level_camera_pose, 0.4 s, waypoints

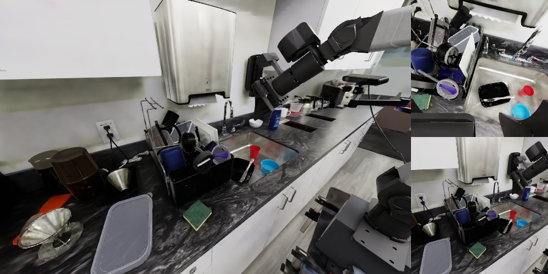R 200 145 446, -49 67 56, 70 -9 71, 73. Camera 620, -1 47 88, 100 1 0
R550536361451567556570491571073

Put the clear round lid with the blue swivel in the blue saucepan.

R538549358452575546547478586073
